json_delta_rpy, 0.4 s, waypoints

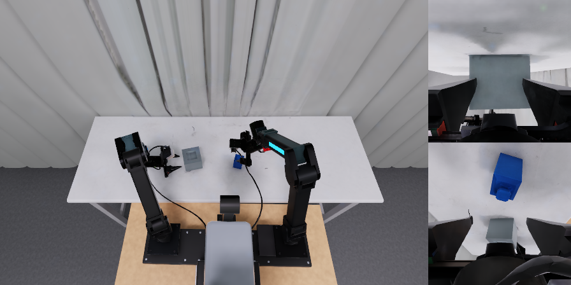R 380 -58 133, 15 51 -84, -99 4 -15, 83. L 371 245 44, 24 -86 -45, 96 27 2, 60. Camera -185 43 1132, 53 1 -85, 2 -100 0

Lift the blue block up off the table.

{"right": {"position": {"x": -1.6, "y": -9.4, "z": -19.8}, "rotation": {"roll": -1.0, "pitch": 7.1, "yaw": -9.6}, "grip": 1.00}, "left": {"position": {"x": -0.6, "y": -0.7, "z": -0.5}, "rotation": {"roll": -2.4, "pitch": 0.3, "yaw": -2.1}, "grip": 0.72}}
